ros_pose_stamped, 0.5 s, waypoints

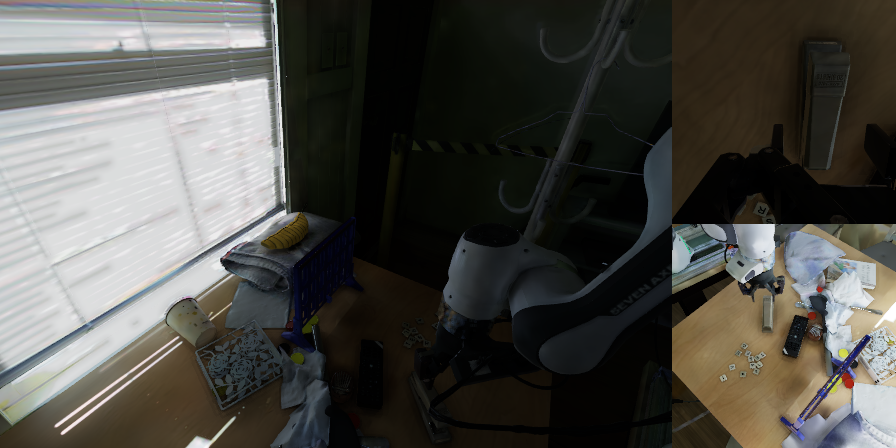R 401 181 106, -2 1 -100, 54 84 0, 63. Camera 302 610 697, 58 -61 -53, -71 -70 4
pose: {position: {x: 0.4008, y: 0.1815, z: 0.1065}, orientation: {x: -0.282, y: -0.959, z: 0.000, w: 0.009}}
gripper: {position: 0.0634}

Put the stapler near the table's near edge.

pose: {position: {x: 0.4115, y: 0.1848, z: 0.0180}, orientation: {x: -0.296, y: -0.955, z: 0.000, w: 0.002}}
gripper: {position: 0.0631}
